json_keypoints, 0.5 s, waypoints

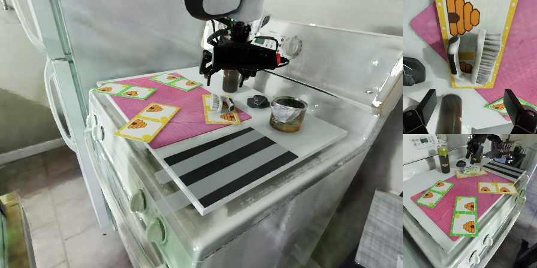R 678 71 126, 23 37 -90, -83 56 2, 88. Camera 242 -375 348, 53 66 -54, 79 -61 4
{"arm": {"points": [650.5, 26.4, 233.9, 722.3, 40.7, 124.6, 633.3, 101.6, 127.3]}}

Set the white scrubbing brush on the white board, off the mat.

{"arm": {"points": [639.5, 24.4, 181.8, 713.5, 40.3, 74.2, 622.1, 98.1, 74.2]}}
